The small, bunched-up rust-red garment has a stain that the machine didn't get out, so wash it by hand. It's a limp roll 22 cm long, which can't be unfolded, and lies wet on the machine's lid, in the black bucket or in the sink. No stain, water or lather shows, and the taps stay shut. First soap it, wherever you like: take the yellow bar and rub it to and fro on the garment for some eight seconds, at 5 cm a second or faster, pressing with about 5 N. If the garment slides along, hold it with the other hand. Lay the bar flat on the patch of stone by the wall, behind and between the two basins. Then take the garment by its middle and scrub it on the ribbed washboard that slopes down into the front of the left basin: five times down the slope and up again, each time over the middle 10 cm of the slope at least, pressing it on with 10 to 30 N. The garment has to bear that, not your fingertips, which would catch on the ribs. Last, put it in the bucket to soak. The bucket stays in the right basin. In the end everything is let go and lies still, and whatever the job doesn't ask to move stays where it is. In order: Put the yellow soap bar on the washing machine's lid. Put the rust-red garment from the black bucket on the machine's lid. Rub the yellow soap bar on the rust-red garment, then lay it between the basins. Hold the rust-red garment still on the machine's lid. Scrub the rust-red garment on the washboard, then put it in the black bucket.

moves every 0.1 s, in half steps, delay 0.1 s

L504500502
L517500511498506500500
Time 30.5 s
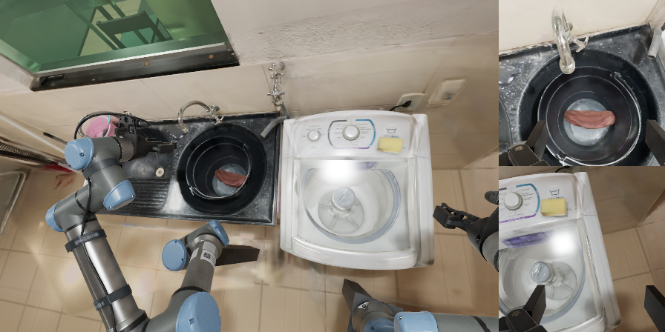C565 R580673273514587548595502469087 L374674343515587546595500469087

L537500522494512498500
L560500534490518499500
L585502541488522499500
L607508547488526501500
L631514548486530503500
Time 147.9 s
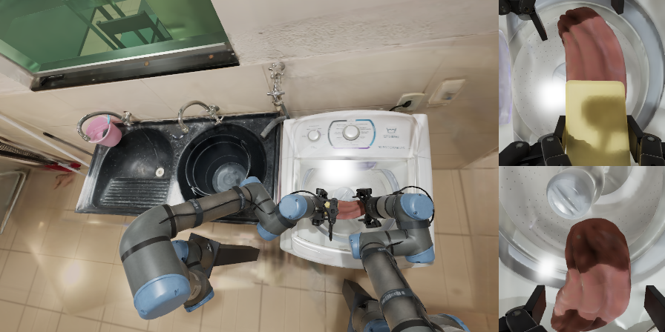C565 R534771291460591514513521403087 L507762292535593513479521405054

R522458523511486489500
R534436532519478485500
R545412537525472478500
R554390537528468474500
R562370532530464468500
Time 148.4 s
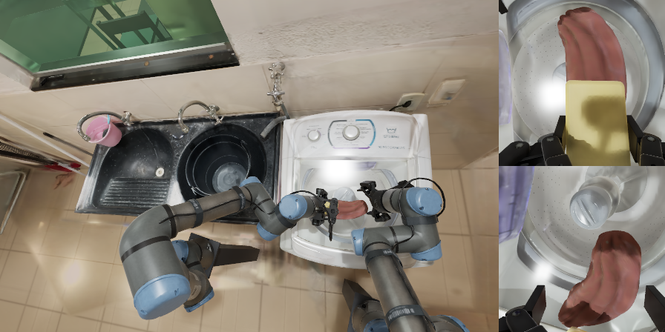C565 R541758297467592520530530410087 L507762292535593513479521405054

R572352521530460464500
R577338507527458460500
R579326489527458458500
R580324471525458456500
R581324451523458456500
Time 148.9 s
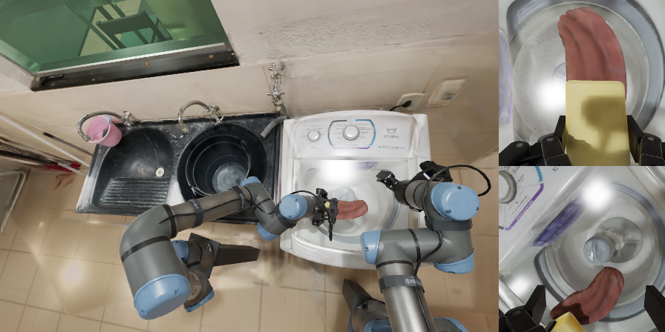C565 R558722299487593533567533433087 L507762292535593513479521405054

R578332435517460455500
R573342423515464457500
R565360418511470461500
R557380418510474465500
R545404425506480472500
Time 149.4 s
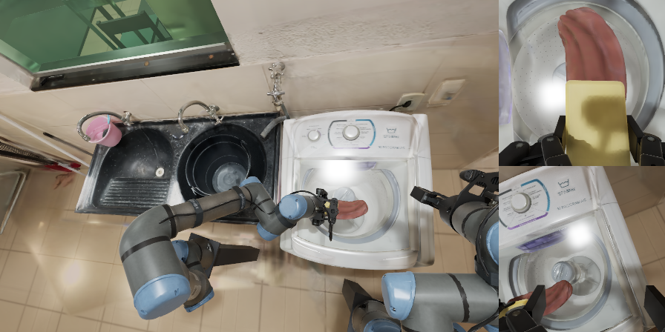C565 R574685283506589545591513460087 L507762292535593513479521405054

R534430442505484478500
R522458463501492486500
R509482483502496494500
R502496496
hold
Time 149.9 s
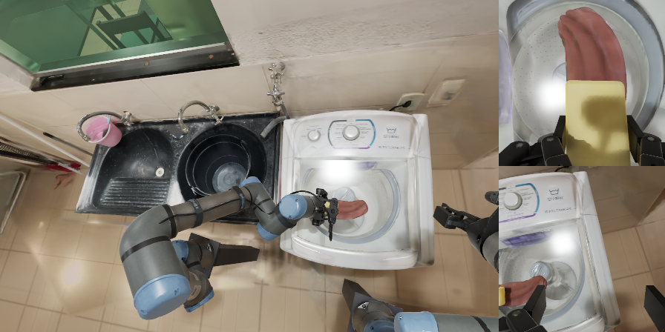C565 R580673273514587548595502469087 L507762292535593513479521405054

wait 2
L494498506
L482496527500496500490
L460492559500494502490
L436490588500492502490
L413486612500492504490
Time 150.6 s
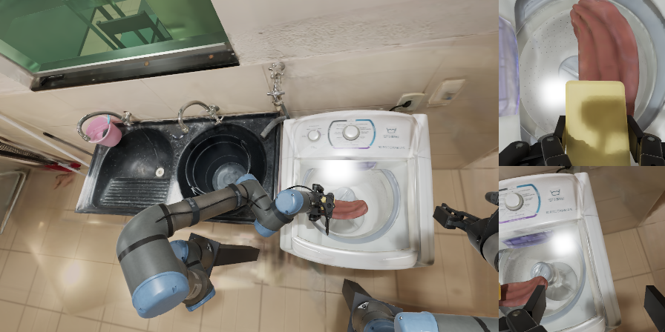C565 R580673273514587548595502469087 L502761299534593514481521404054

L390484629500488504490
L367482639500486506490
L345480640500484504490
L324480636498484504490
L308480625498484504490
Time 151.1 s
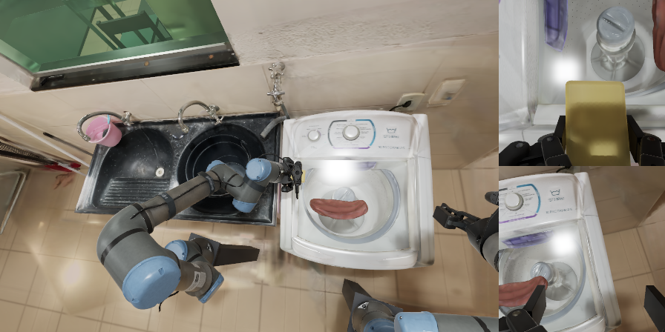C565 R580673273514587548595502469087 L473756329529594517490521403054

L295482610498484504490
L286484592500482502490
L282486572500480500490
L285488552500480500490
L291490530500482500490
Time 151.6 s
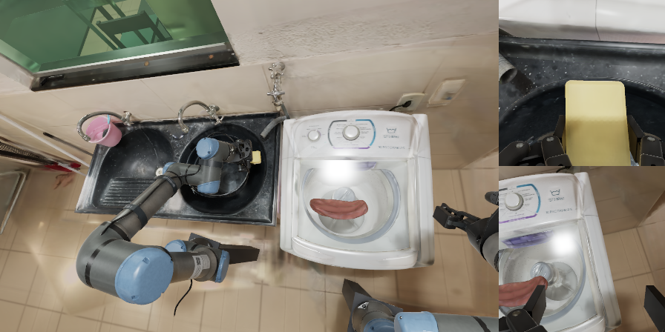C565 R580673273514587548595502469087 L425752352525595521504521402054

L302494513500482500490
L315496496500482500490
L335500485502482500490
L352500476502484498490
L372504470504484498490
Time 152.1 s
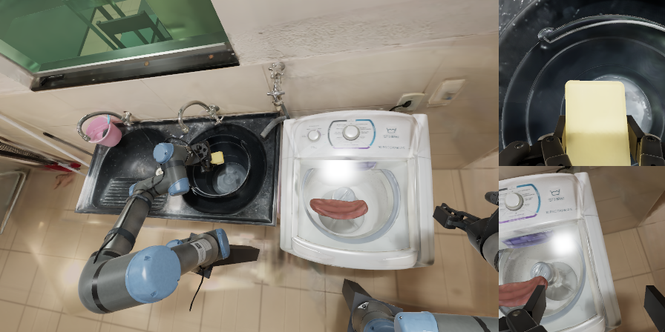C565 R580673273514587548595502469087 L382750353521595525518521404054

L390504469502486498490
L412504470502488500490
L430504473502490500490
L451504479502492500490
L471504486
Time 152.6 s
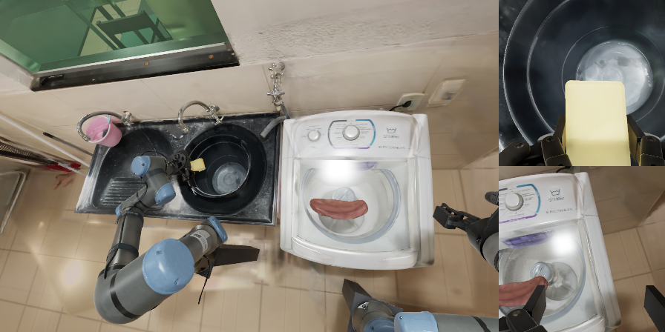C565 R580673273514587548595502469087 L360751346519594529528523407054

L490502495
L498502498
hold
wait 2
L495500508500498498490
L478492532498494496490
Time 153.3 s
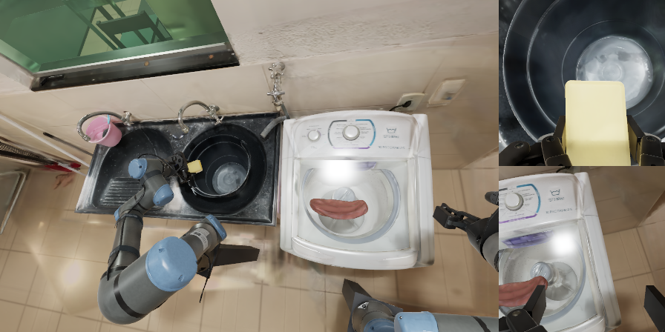C565 R580673273514587548595502469087 L357751345519594529529523407054

L452484567496486494490
L429482603493478490490
L410492630491474489490
L398508653489470487490
L390530663489468487490
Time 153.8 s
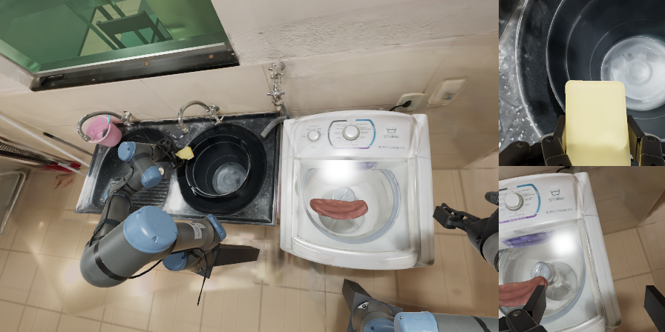C565 R580673273514587548595502469087 L343749366521594528543517411054

L392552663487466487490
L398568655489468489490
L409580640489470489490
L425582615491476491490
L446572588491482493490
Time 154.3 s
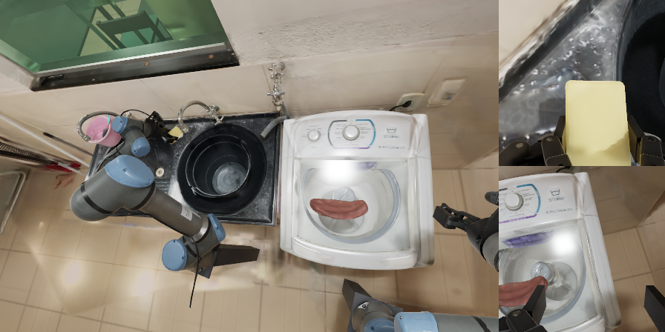C565 R580673273514587548595502469087 L320762401523594525565504424054

L467548552496488496490
L487524523498494498490
L498506506
hold
hold
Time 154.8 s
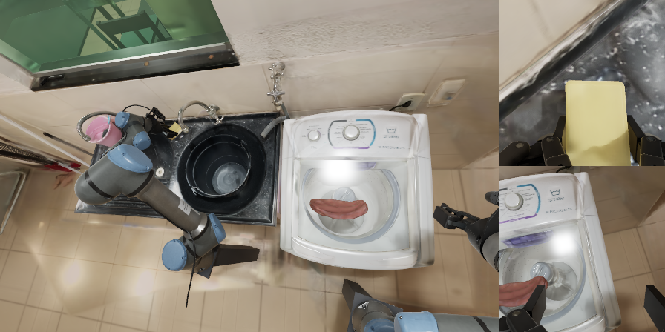C565 R580673273514587548595502469087 L314770410524594524570500429054

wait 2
L502512500
L500524500
L500532500
L500534498
L500524498
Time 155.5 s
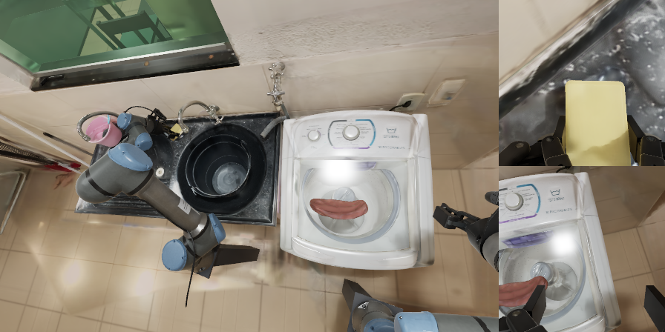C565 R580673273514587548595502469087 L314774410524594524570500429054

L500516498
L500508500
L500508500
L500504500
hold
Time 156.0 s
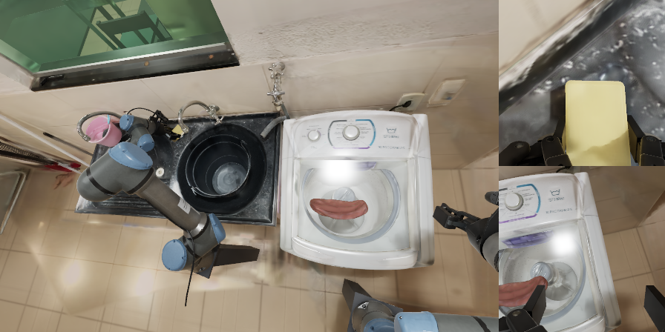C565 R580673273514587548595502469087 L314777410524594524570500429054

L500502498500500500534
L500502498500500500534
L500500498500500500534
L500500500500500500526
L500500500500500500514
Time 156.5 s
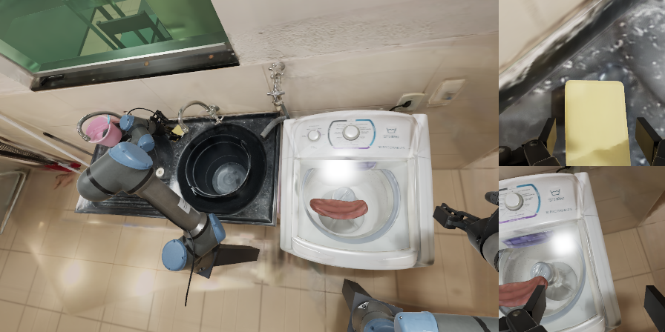C565 R580673273514587548595502469087 L314777410524594524570500429079

hold
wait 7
L498488498
L498476496
L496466496
L494464498
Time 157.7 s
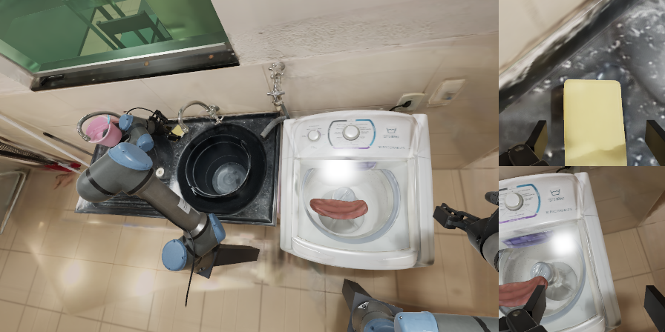C565 R580673273514587548595502469087 L314775410524594524570500429087

L494464498
L494464496
L494464496
L494464496
L494474500
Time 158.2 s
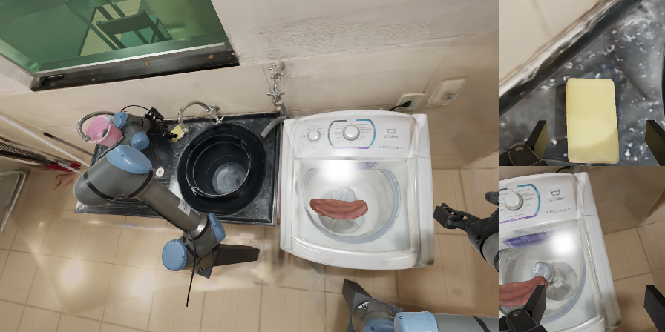C565 R580673273514587548595502469087 L313767409524594524570500429087

L496486500
L498496502
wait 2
L505492492
L520480467498504502500
L544464431498508506500
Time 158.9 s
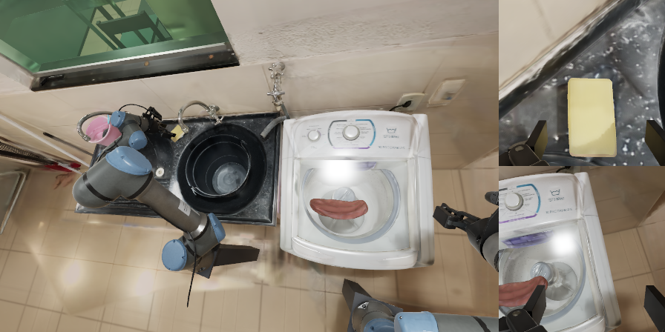C565 R580673273514587548595502469087 L313765408524594524570500429087

L567452393497512510500
L587448364497516512500
L598454339497518512500
L605468323497520514500
L606486317497518514500
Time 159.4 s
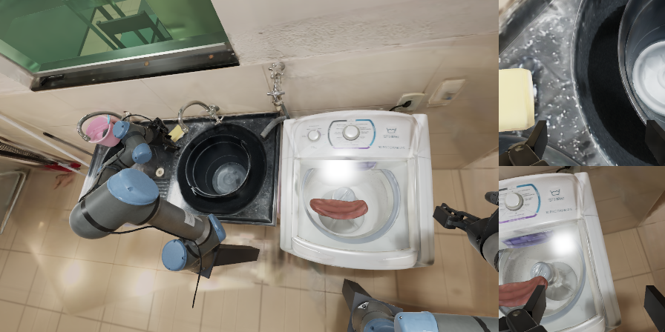C565 R580673273514587548595502469087 L331755379519596519562503422087

L603502323497518514500
L591518336497516512500
L577526359497516510500
L557528392497512508500
L536520434498508504500
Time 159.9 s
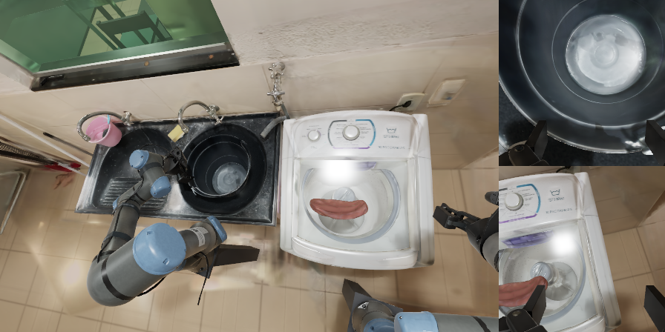C565 R580673273514587548595502469087 L352757342512598515550507414087

L514510471
L503502492
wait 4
L502500502
L511498509498502500500
L525494518496506502500
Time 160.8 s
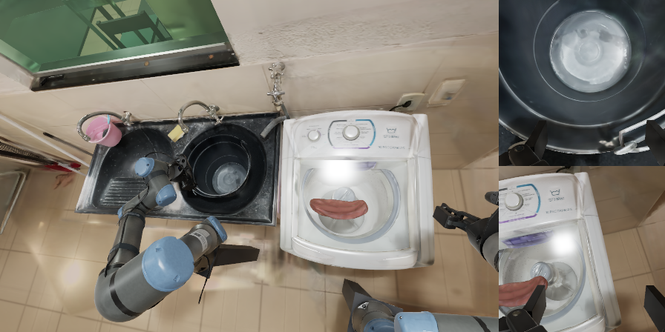C565 R580673273514587548595502469087 L355759336511598514548507413087

L540490527496508504500
L556488536496510504500
L571486543496512504500
L589484550496516504500
L607486549496518506500
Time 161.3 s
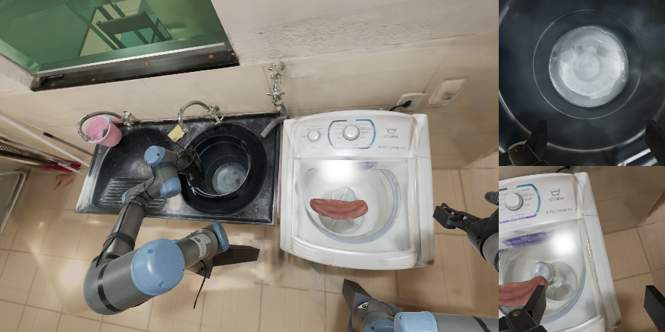C565 R580673273514587548595502469087 L367756343509599510541505409087

L630488550497520508500
L649490544497520510500
L671490537499520510500
L688494524501522508500
L705498507503522508500
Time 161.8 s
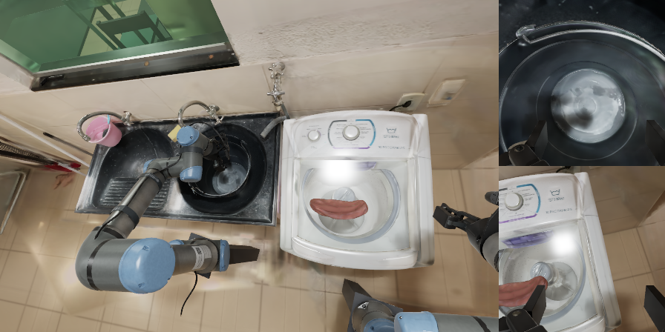C565 R580673273514587548595502469087 L400753353504600507526506404087

L718502488503522508500
L728506465505522510500
L731512443507524508500
L729516419509522507500
L724518399508522505500
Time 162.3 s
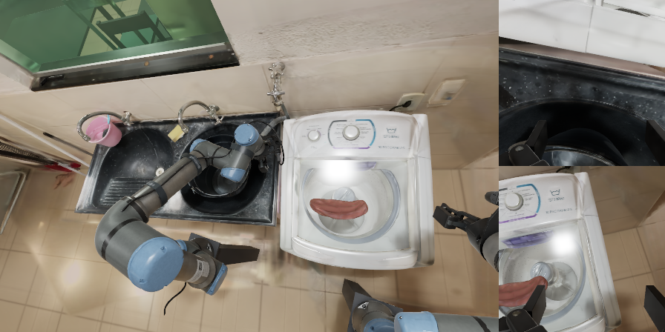C565 R580673273514587548595502469087 L451755346499599510507510401087

L712518378508520503500
L695522363508520501500
L675522356508518501500
L655524356508516501500
L631522359506514500500
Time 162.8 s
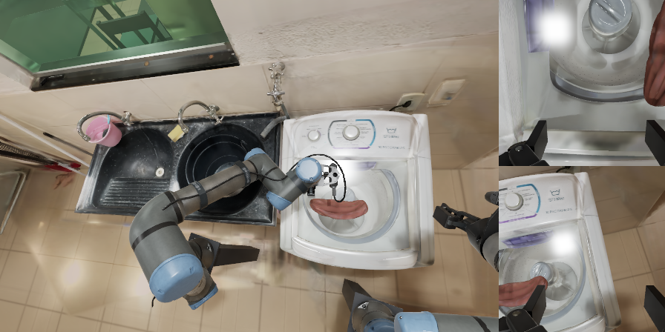C565 R580673273514587548595502469087 L497759317499599517491517402087

L606520371506512500500
L581516390506510498500
L557514418504508500500
L535508450
L515504479
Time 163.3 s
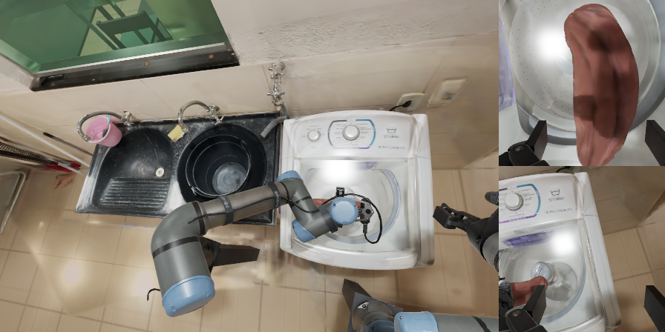C565 R580673273514587548595502469087 L518763292502598521483520404087

L504502494
hold
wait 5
L500510500
L500522500
L500530498
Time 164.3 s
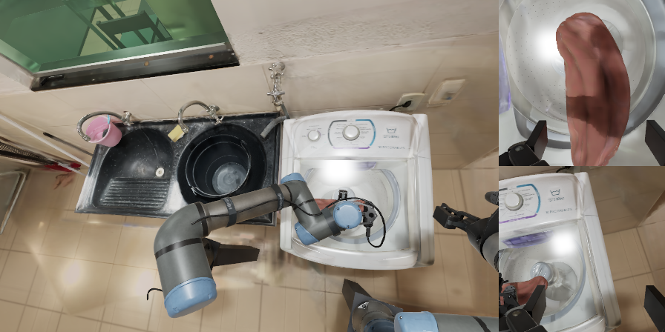C565 R580673273514587548595502469087 L519764290501598521483521404087

L500530498500498500500
L500530498
L498530500
L498530500
L498528502
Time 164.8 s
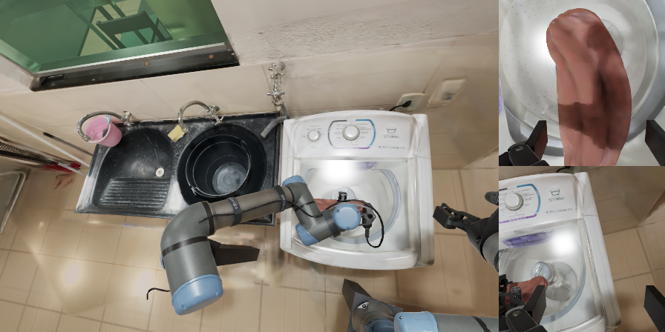C565 R580673273514587548595502469087 L519771290501598521484521404087

L500528504
L500526506
L498520506
L498518506
L498518506
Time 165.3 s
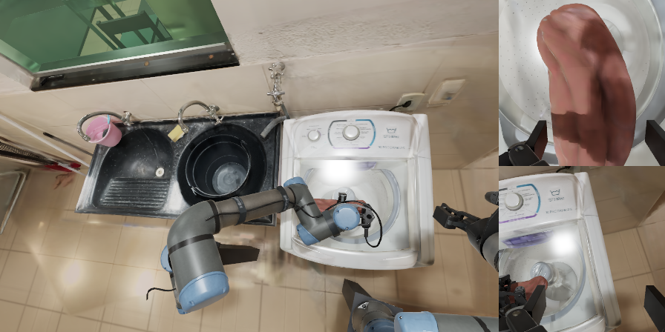C565 R580673273514587548595502469087 L519776290501598521484521404087

L500520506
L498512504
L498510504
L498510504
L500514506
